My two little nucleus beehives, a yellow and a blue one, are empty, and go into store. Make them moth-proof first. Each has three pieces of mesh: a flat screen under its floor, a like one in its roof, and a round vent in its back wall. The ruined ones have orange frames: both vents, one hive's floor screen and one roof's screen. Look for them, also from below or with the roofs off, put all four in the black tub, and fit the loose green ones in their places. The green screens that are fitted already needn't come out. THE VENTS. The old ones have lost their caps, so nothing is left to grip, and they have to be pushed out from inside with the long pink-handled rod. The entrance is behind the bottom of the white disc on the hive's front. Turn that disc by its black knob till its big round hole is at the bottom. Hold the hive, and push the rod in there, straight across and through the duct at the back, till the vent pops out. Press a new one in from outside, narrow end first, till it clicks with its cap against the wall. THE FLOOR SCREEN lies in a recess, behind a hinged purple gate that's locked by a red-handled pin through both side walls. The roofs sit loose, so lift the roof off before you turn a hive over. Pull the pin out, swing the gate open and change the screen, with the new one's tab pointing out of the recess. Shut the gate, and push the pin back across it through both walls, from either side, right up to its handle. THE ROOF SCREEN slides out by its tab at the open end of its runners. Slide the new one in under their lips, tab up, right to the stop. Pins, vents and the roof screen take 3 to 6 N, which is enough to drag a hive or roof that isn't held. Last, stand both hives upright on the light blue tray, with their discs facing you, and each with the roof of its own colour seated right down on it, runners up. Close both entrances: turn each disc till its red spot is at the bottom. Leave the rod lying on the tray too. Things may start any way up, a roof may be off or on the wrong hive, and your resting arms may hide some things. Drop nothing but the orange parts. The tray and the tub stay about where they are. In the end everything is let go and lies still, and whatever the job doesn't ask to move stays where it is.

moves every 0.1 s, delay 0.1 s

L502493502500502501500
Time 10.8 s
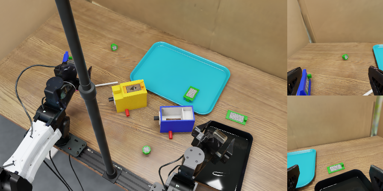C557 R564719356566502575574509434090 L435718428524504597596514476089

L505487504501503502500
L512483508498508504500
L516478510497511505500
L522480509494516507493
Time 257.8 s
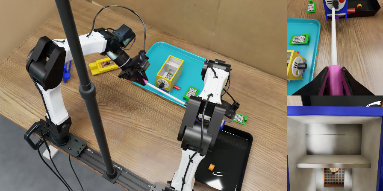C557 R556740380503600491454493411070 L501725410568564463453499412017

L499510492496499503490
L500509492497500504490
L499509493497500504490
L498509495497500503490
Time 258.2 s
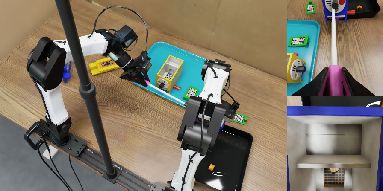C557 R556740380503600491454493411070 L502725409567564463453498412017

L497508497497499502490
L497508497497499502490
L496509497497499502490
L496509496497500503490
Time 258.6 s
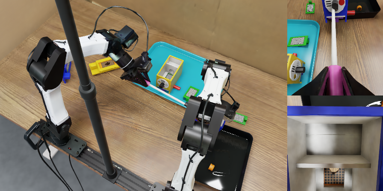C557 R556740380503600491454493411070 L502726409567564463453498412017

L496508496498500502490
L497506498
L498506498
L499503500
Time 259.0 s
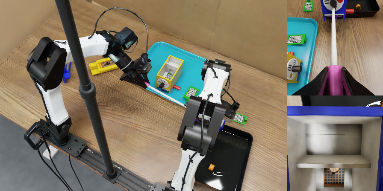C557 R556740380503600491454493411070 L502727408566564462453496412017

L499502500
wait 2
L502501499
L504502498
L506502497
L507502495
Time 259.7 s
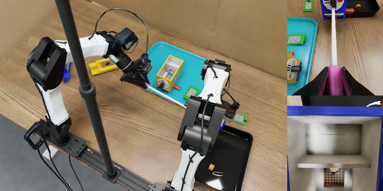C557 R556740380503600491454493411070 L502727408567564462453496412017

L507503495
L506503496
L507504496
L507504496
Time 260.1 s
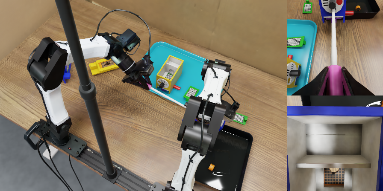C557 R556740380503600491454493411070 L504728406567564462453496412017

L507504496
L507505496
L508505496
L507506496
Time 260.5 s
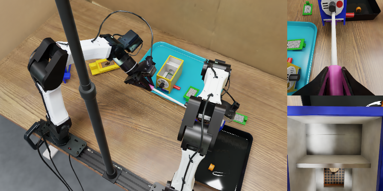C557 R556740380503600491454493411070 L507728405567564462453497412017

L505506497
L503506499
L502506500
L501506500
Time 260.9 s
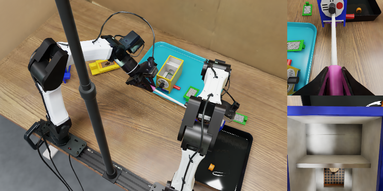C557 R556740380503600491454493411070 L507728404567564462453496412017

L501506500
L501506500
L501505500
L501504500
hold
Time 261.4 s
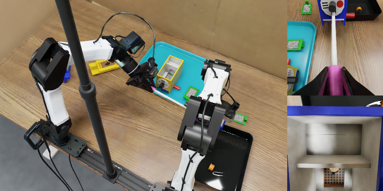C557 R556740380503600491454493411070 L508729404566564462453496412017

hold
hold
L503502499
L505502497
L511504494
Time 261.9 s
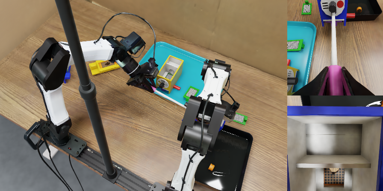C557 R556740380503600491454493411070 L508729404567564462453496412017

L515505491
L521507488
L523507486
L524508486
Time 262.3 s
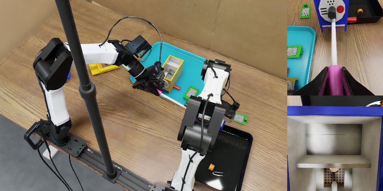C557 R556740380503600491454493411070 L515731401567564462452497412017

L524508487499498502490
L523507488499498502490
L521506489499498502490
R500498502 L519505492500498502490
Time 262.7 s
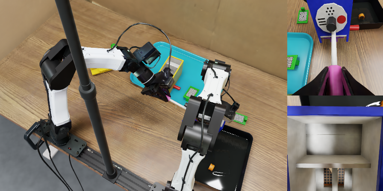C557 R556740380503599490455492411070 L523733396567563461452497412017

R500498502 L517504493
R500498503 L516504494
R500498503 L515504495
R500498503 L511503497
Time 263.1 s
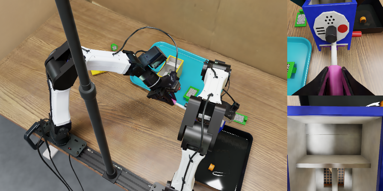C557 R556740379503599489455492411070 L528735393567563461453497412017

R500498502 L510503498
R500498502 L511503497
R499498502 L512504497
R499498503 L511503497
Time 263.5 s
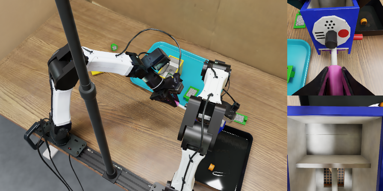C557 R556740379504599489455492411070 L531735392567563461453496412017

R500498502 L510503497
R500498502 L509503498
R501498502 L508503499
R501498502 L507503499
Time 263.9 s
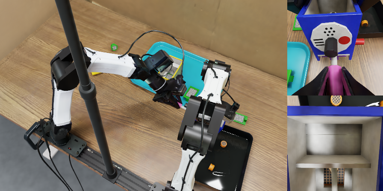C557 R556740379503599489454492411070 L533736390567564462453496412017

R501498502 L505502500
R501498502 L504502501
R501498502 L503502501
R501498502 L503502501
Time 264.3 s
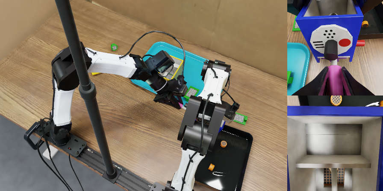C557 R556740379503599489454492411070 L534736390567564462453496412017

R501498502 L503502501
L502502501
L500503501
L499503501
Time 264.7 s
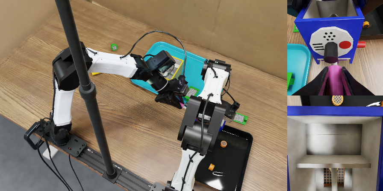C557 R556740380503599490454492411070 L535736390567564462453497412017

L499503501
L499503501
L499503501
L499502501
L499502501
L499502501
L499502500
L499502500
L499502500
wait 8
L488503502498501502490
L477504505497501503490
L473501507497501502490
L469499510
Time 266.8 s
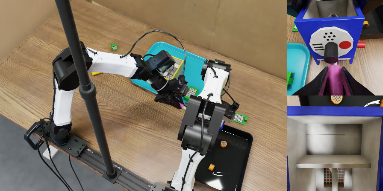C557 R555740380501599490455491411070 L534736390566564461453496412017

R506498498 L465496513
R510498496499502497490 L460493516
R511498496499502496490 L457491518
R512499496499502496490 L456489518
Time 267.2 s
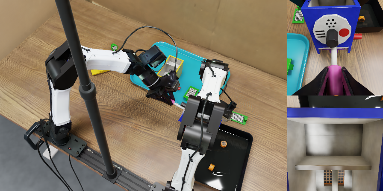C557 R552740381499600490456491411071 L523735395565565460454491412017

R512499496499502496490 L455487519502502496490
R512499496499502496490 L456484519503502495490
R511499497499502496490 L469485513504503494490
R507499498500501497490 L474475517507503491490
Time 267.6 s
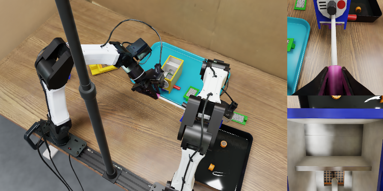C557 R555740380501599490455491411070 L509734402563566459456487411017

R503500499 L474465522508503489490
L469465527507503490490
L472468531508504489490
R497501499 L486463538510503486490
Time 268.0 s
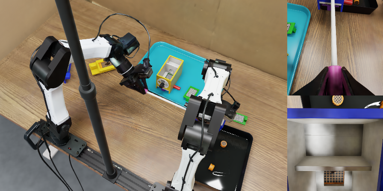C557 R556740380503599490454493412070 L498733406560568458458482411017

R494501498 L500457546511502484490
R494501498 L514455546509500485490
R494501498 L522455544507498486490
R495501498 L525457540505497487490
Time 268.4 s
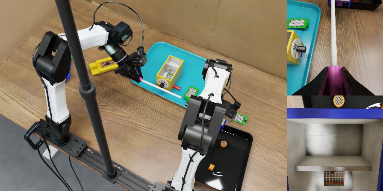C557 R557740380503599490453493412070 L496728418562568461458486410017

R495501498 L525460540503495488490
R496502498 L525462542503494488490
R497502498 L525463542502494489490
R497503497 L524466543503494488490
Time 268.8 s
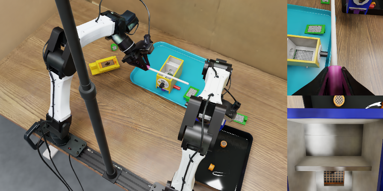C557 R557739380503600491453493412070 L503724430564568464461489409017

R498502497 L524468544504494487490
R498502498 L523470545505493487490
L518470537504494487490
L517473536503494488490
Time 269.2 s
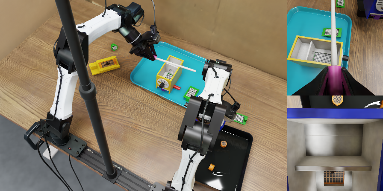C557 R556740380502600490453492412070 L510724442568567470466492406017

L517476539503494488490
L519479544504494487490
L517485544503493488490
L515488543502493488490
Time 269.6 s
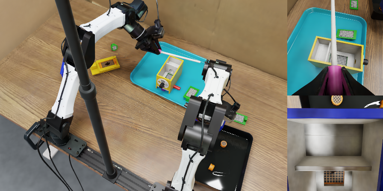C557 R556740380502599490453492412070 L515727453572565475472494404017

L513488540502493488490
L510494536502494488490
L507499532501494489490
L505503530500494490490
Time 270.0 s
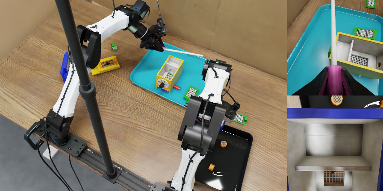C557 R556740380502599490453492412070 L520735464575563481479496402017

L502495522500496491490
L501499516500497491490
L502503513501498491490
L501512510499498492490
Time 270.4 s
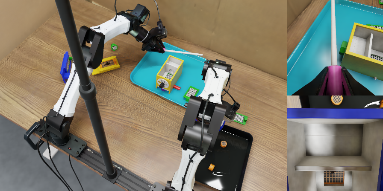C557 R556740380502599490454492412070 L521744470578561485484497401017

L499510508498498493490
L499507507499499493490
L500500509500499492490
L500496510502499491490
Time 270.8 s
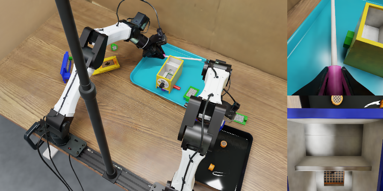C557 R556740380502599490454492412070 L522755471578561486486495401017

L499495509501499492490
L498493508500500493490
L500489510502500492490
L501486512504500491490
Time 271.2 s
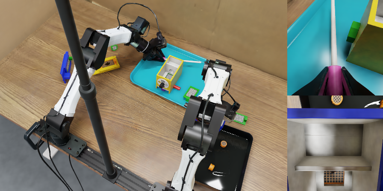C557 R556740380502599490454492412070 L522760471578560486487494401017

L501485512504500491490
L501485512503501491490
L500486511502501492490
L500485511503501492490
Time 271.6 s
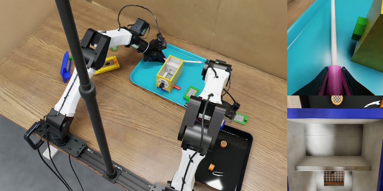C557 R556740380502599490454492412070 L522764472579560487487495401017

L501478512504501491490
L501474512504501491490
L500474511503501492490
L500474510503501492490
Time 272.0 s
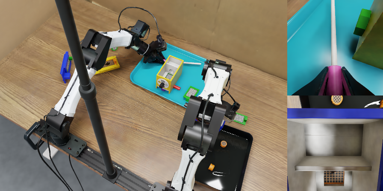C557 R556740380502599490454492412070 L522765472579560488487496401017

L500474511503501491490
L500474511503501492490
L501476509503501493490
L503478506503501494490
L505481504503501495490
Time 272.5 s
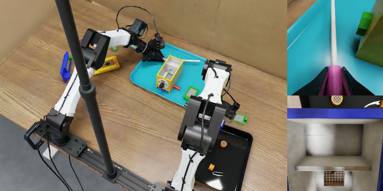C557 R556740380502599490454492412070 L521763474582556488487497401017

L504484502503501497490
L503486502503500498490
L502488502
L501489502
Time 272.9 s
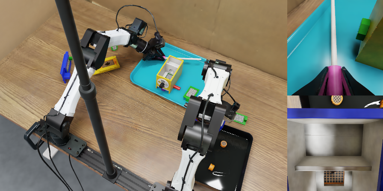C557 R556740380502599490454492412070 L522761475583554488486498401017

L501491501
L501492501
L500496500
hold
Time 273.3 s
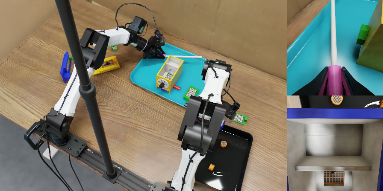C557 R556740380502599490454492412070 L523758475584553489487500401017

L500503499
L500504499
L499504499
L499504499
L499504499
L499504499
L500504499
L500504499
R499495501503501501490 L499506498
R498490503506501502490 L499508498
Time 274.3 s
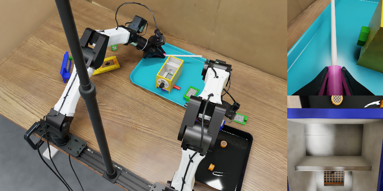C557 R556740380502599490454492412070 L523758475584553489487501401017

R500491503506501502490 L499513498498500501490
R503495503505502502490 L500516498
R505500501503502502490 L500520498
R506502500502502501490 L500525497497500502490
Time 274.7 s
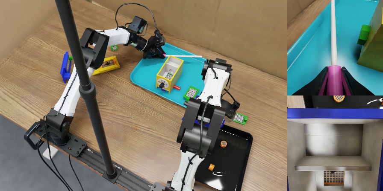C557 R555738381501600495454496411070 L523758476584553490487502401017

R506501499 L498527495496500502490
R505500500 L498528495496500502490
R505499500 L498528495495500503490
R505499500 L498527495495500503490
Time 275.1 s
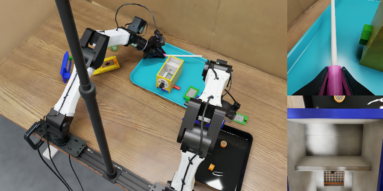C557 R555739380501600495454496411070 L523759476585553491487503401017

R505499500 L498526496495500503529
R503499500 L498526496495500503529
L498526496495500503520
L498526496495500503500
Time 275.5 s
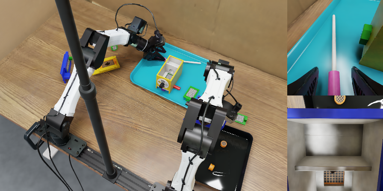C557 R557739380501600495453496412070 L523759476584553491487503401045

L498523496496500502500
L499513498
L499495499501501500500
L498482500503502499500
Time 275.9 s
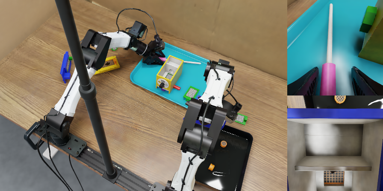C557 R557738380500600496453497412070 L522766474583554488487498401045

L497473501504502499500
L498463504506502498500
L495452501506503497500
L492441501507503495500
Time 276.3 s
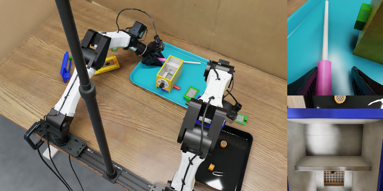C557 R557738380500600496453497412070 L521766472581556485486493401045

L490431496509504492500
L488427489509505490500
L489438485506506491500
L494449476505507491500
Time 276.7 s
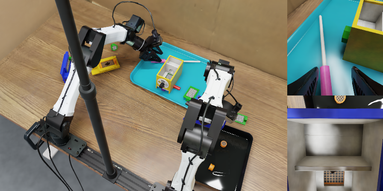C557 R557738380500600496453497412070 L518753470582555484484496401045

L498458469505508491500
L501458462505509490500
L503459470505508490500
L506458465504509491506
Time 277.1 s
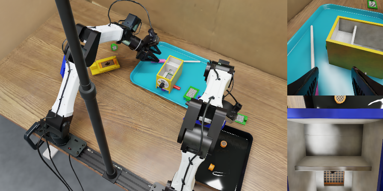C557 R557738380500600496453497412070 L516745461584550480478497402045

L508461459503509491506
L508462453502509491500
L507464460501507492500
L504465460501507493500
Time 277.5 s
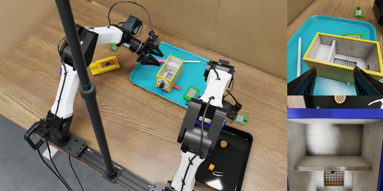C557 R557738380500600496453497412070 L518740451585546475472498404050

L502466458500507493500
L502466452500507492500
L502470464501506493500
L501472462500506494500
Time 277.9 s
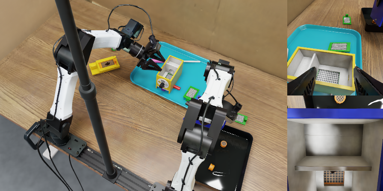C557 R557738380500600496453497412070 L518735440585542470467499406050

L500474459500506493500
L500474451499507493500
L501474462499506494500
L501475462499506495506
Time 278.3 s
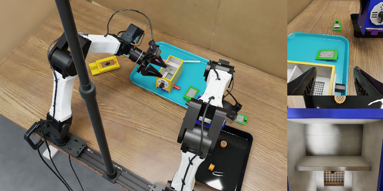C557 R557738380500600496453497412070 L519731429585539465462499407050

L501477459499506494506
L502478450499507494500
L501479462499505495500
L503481463499504496500
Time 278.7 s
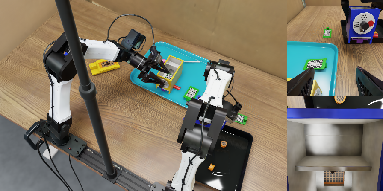C557 R557738380500600496453497412070 L521728416584535459457500410056

L505484461500503497500
L505486457499503498500
L508487461499502498500
L509488470
